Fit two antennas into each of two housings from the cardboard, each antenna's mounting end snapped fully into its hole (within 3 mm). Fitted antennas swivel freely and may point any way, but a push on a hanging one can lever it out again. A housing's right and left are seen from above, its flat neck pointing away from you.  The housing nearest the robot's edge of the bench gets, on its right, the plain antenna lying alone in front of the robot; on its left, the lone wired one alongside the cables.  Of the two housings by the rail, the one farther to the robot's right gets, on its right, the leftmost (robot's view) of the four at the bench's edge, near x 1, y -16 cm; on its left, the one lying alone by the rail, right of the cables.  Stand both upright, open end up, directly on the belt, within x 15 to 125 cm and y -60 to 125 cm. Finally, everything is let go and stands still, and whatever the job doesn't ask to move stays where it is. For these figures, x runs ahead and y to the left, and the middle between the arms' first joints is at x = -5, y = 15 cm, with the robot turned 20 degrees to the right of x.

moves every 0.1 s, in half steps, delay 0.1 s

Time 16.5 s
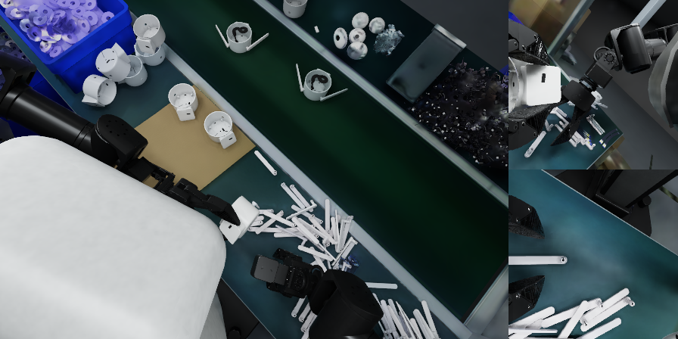C574 R516715238467594511532500595050e573601174 L494668259586516452457573448051e375609321

R507512505500500500474
R508520506500502500480
R505526503500502500493
R502528499
R500526497
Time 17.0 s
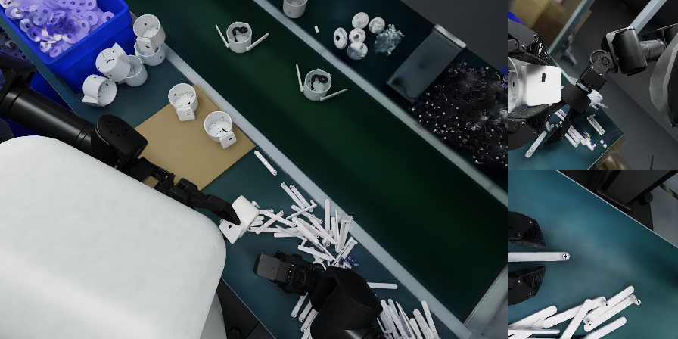C574 R517719239467594511532500595025e572603176 L494668259586517452457574448051e375609321

R499520498
R500516497
R499510496499500498475
R499506496499500498475
R499504496500498500483
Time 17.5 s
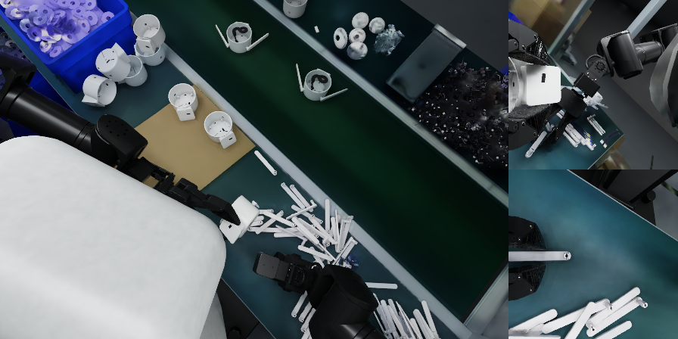C574 R517722239468594511532500595015e572604177 L494668259586517452457574448051e375609321

R500502497500498500488
R502502496500500500488
R502502496500500500488
R502502496
R502502496
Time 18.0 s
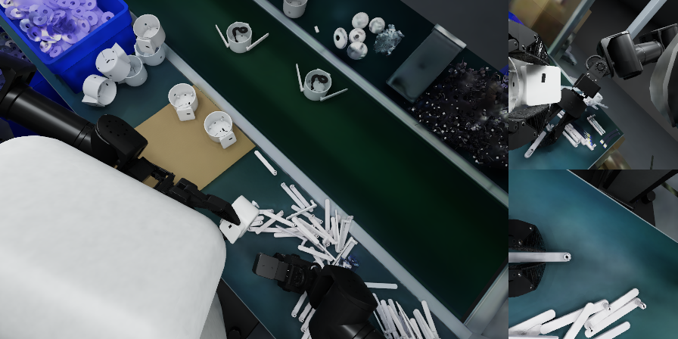C574 R517723239467594511531499595012e572604177 L494668259586517452457574448051e375609321

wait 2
R502490499
R502480499
R497452505500502500490
R497432508
R492410531503512500490
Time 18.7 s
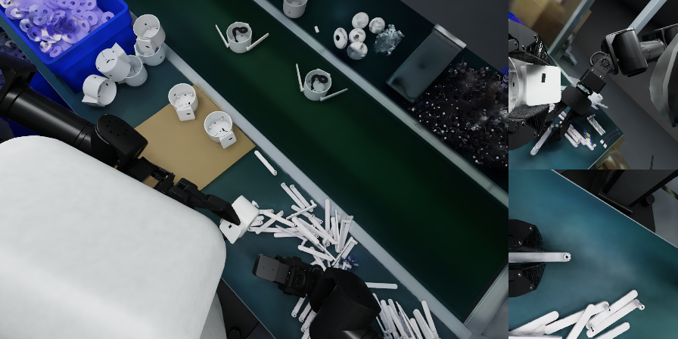C574 R517717237468594510532501595013e572602176 L494668259586517452457574448051e375609321

R488402547503524500490
R474408573506532500490
R467420587506538500490e496540541
R453444589507532502490e486566560
R443462584507526502490
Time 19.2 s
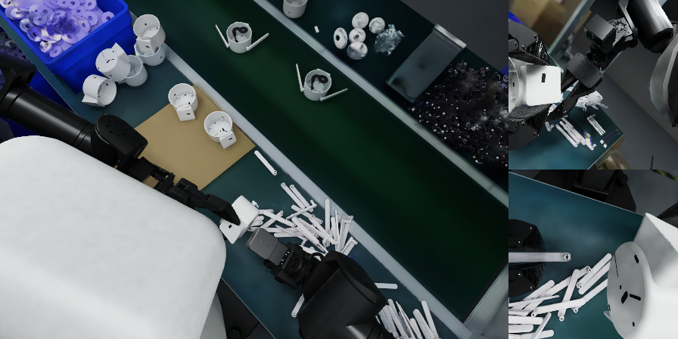C574 R513698250473595517557501582012e573603179 L494668259586517452457574448051e375609321

R449480563504514502490
R455488549505504503490
R475496527
R485496516
R494496511
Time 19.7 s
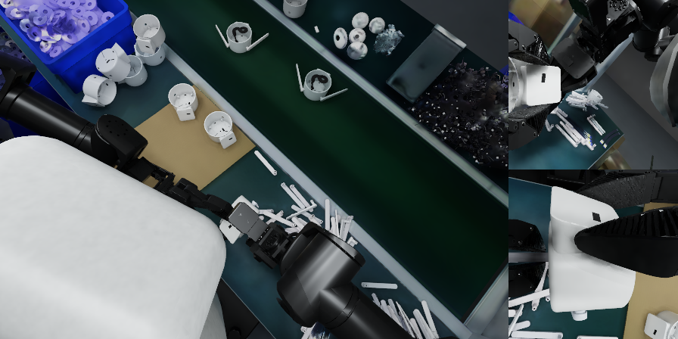C574 R504695260474594522564500577012e568615191 L494668259586517452457574448051e375609321

R497496508e502496511
R497496505e504494507
R500496506
R498496504
R498496504
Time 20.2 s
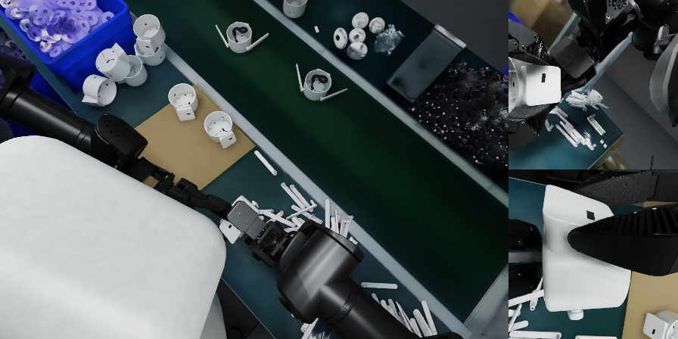C574 R503695261474594522564500577013e568615192 L494668259586517452457574448051e375609321

R498496504
R498496504
R500498503
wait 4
R500496503
R500492506
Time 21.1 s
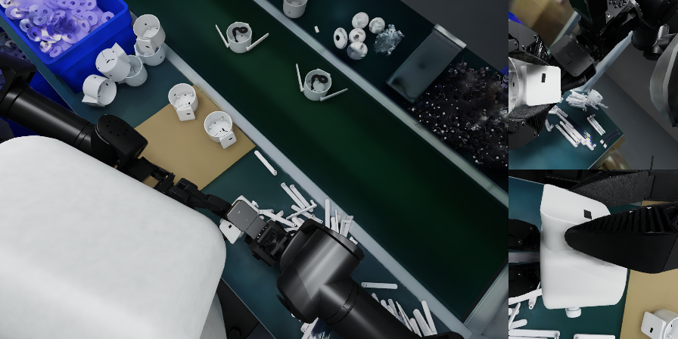C574 R503695262474594522564500577013e569615192 L494668259586517452457574448051e375609321

R500490506
R501490504
R500490503e508484509
R500490503e511480512
R504494502
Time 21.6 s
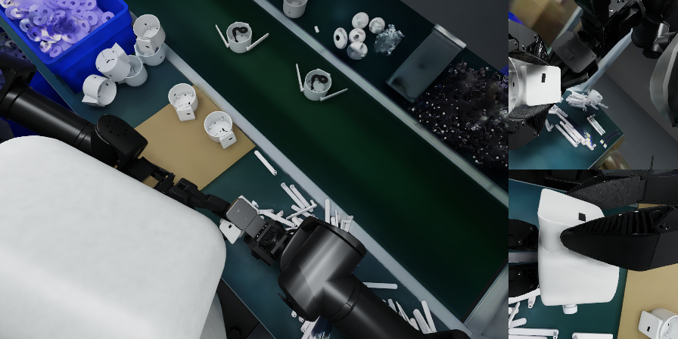C574 R503692262473594523564500577013e569614194 L494668259586517452457574448051e375609321

R503494500
R500494500
R501490502
R501494502e507486508
R500496503e508486506
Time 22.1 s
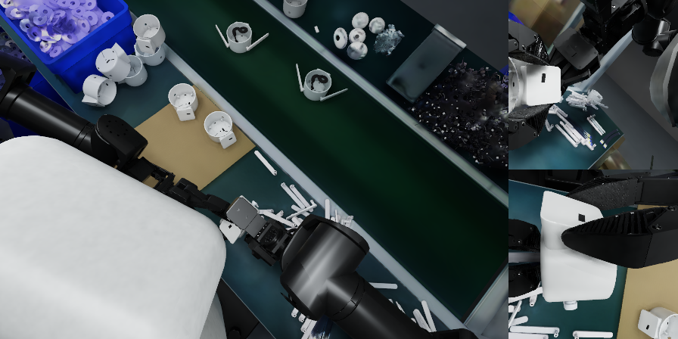C574 R503690262473594523564500577013e570612195 L494668259586517452457574448051e375609321

hold
hold
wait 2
R502494499
R500488500
R501482502
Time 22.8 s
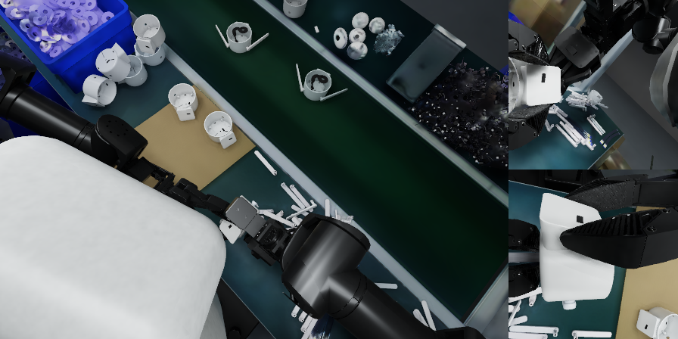C574 R503690262473594522564500577013e571610196 L494668259586516452457574448051e375609321

R500480503
R498486504e508482509
R497492505e508482506 L500504503
R500496503
R497496503
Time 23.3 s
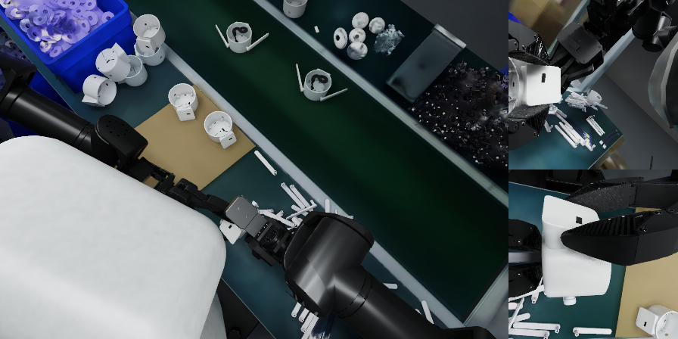C574 R503688262474594522564500577013e572608197 L494668259586516452457574447051e375609321

R497496503
R497496503
R497496503
R497496503
R497498503501500502519
R497498503501500502519
R500500500500500500516
R507504496499500498507e508482506 L500496497
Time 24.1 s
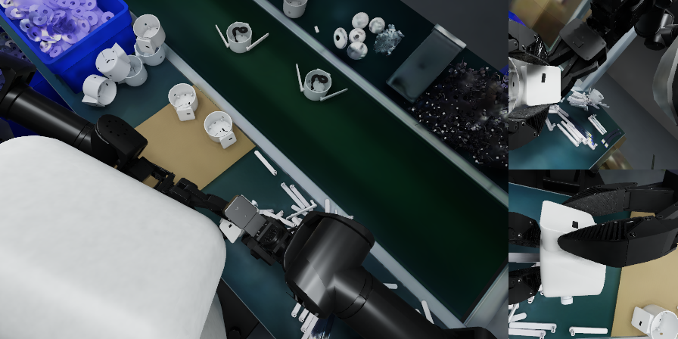C574 R502687263473593523564499577027e572607196 L494669259586517453457574448051e375609321

R512498492e511472501 L500496497
R518494487 L500496497
R530488474 L501496502500500500490
R544484462 L503498503500500503490
R573488450499496498500 L512500529509496519490
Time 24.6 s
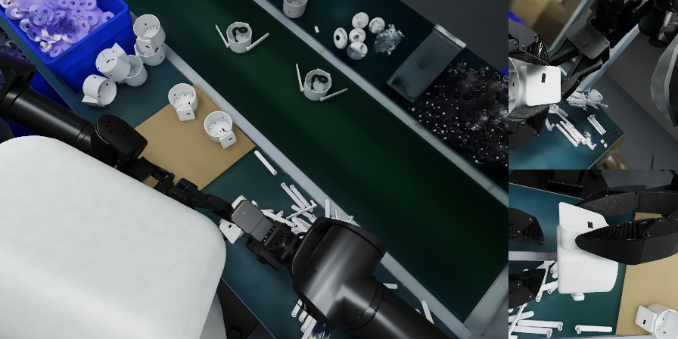C574 R507685260473594523563500577031e574601191 L494669259586517452456573448051e375609321

R590494442499490498500 L523500554519492534490
R613510438499484498508 L540494592530486553490
R622520436497480500508 L550496613538484568490
R632534435496478498509 L558488627542484572490
R634540441496474498505 L562488632543482577490
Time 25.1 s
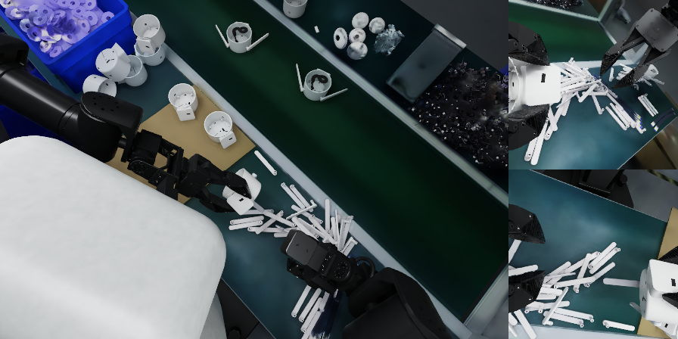C574 R535685246469593518548499588038e572587163 L500675282567569473427554457051e384604327

R639546443496474498506 L564492643545478583490e748558560
R640546447497476497505 L565494653549476587490e797498557
R637550447499476498507 L561502662548474591490e798436540
R634554447497474500505 L559504671551474589490e777396511
R631560447496476498505e514540546 L559504677541476562490e686412489
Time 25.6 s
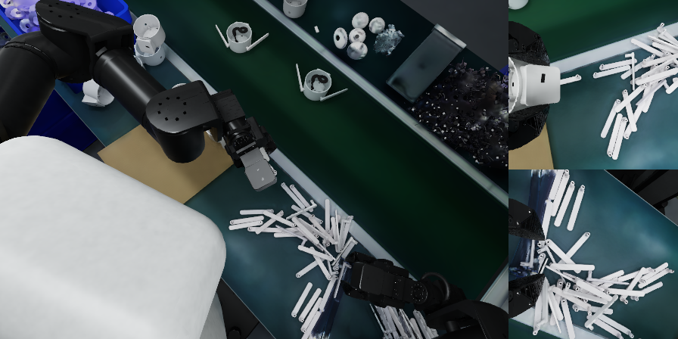C574 R567696234466594509523499597047e571588161 L510679315505599509411508455051e427607335

R627562451497476497500e516552561 L547514666527478537490
R602564459497482500500 L530530647512476516490
R587562466497486500500 L528536627504478505490
R555552478500492500500 L519552589500484500490
R532544482499496498500 L510564555500490500490
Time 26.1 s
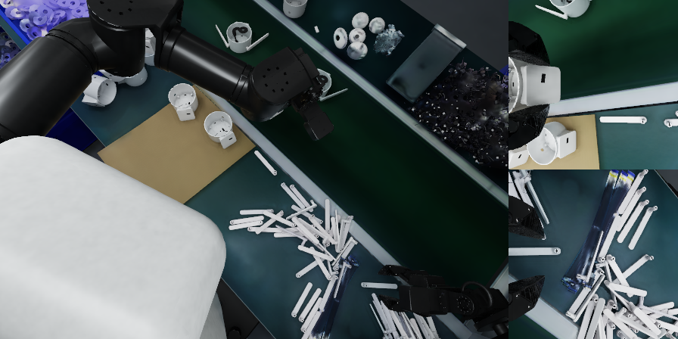C574 R590709226466594503506499600050e574597175 L518685347487597520418500443051e450600332

R511528488 L503572519
R503514495 L500572506
R499504496 L499554498
R497502497 L497536497
R497502497 L499518498500504500490
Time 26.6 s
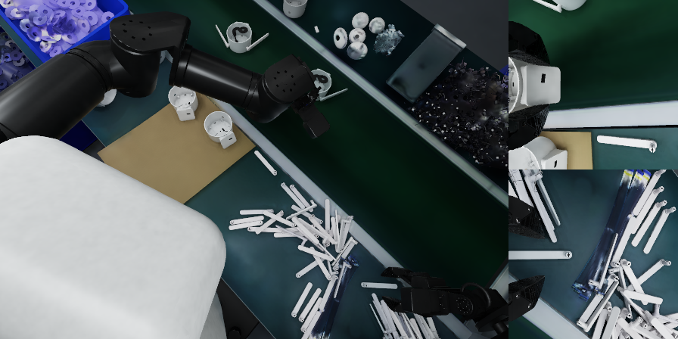C574 R593714225467594502505500600050e574601181 L519701351486597519420500441051e452607327

R499500496 L497514497500512500490
R499500496 L488506495500534500490
L479504491500554500490
L469498495500568500490
L466496498501574502490
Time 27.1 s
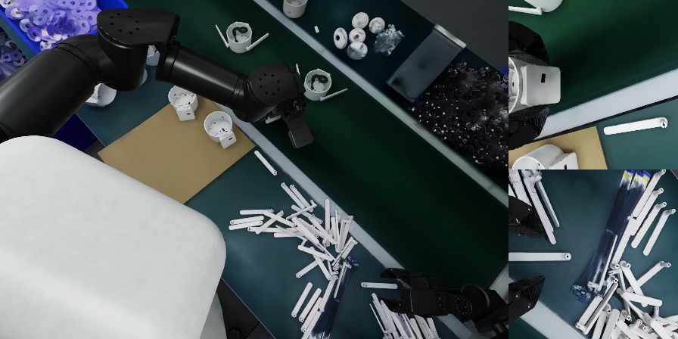C574 R592714224466594502505500600050e574602181 L517704349493597522406500467051e445607331

L469496504501574502490e427478532
L476496505500574500490e436480524
L494498505499566498490
L510500502502558499490
L526504496503552500490
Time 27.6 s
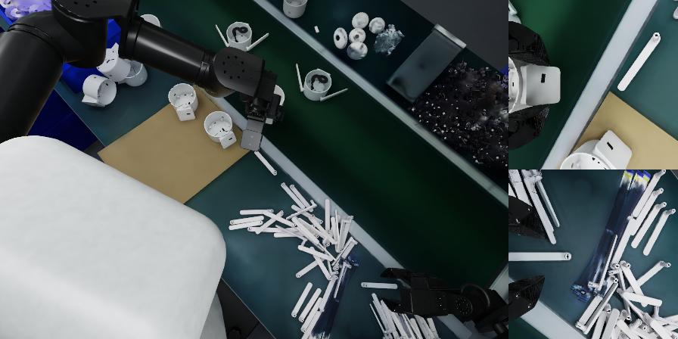C574 R593714224466594502505500600050e574602181 L514704348509597521407501536051e433601337

L535506491501548502490
L541512480501542502490
L544516478503538500490
L542524472502534499490
L536528474500530500490e538516480
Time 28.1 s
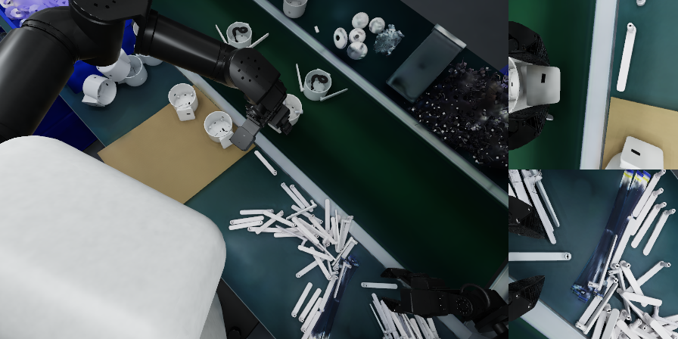C574 R593714224466594502505500600050e574602181 L524708342517597517427501569051e441599335

L527534479501524502490e534524478
L523542477500518500490
L515546481500514500490
L509546486501510502490
L503536495
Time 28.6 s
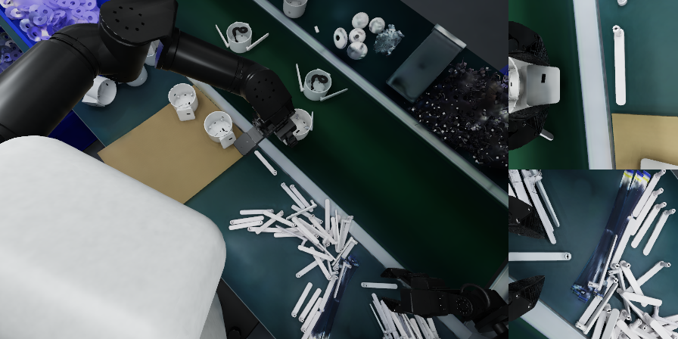C574 R593714224466594502505500600050e574602181 L529716337519597514439501579051e449603331

L502526496
L501514502
L501510502
L501504502
hold
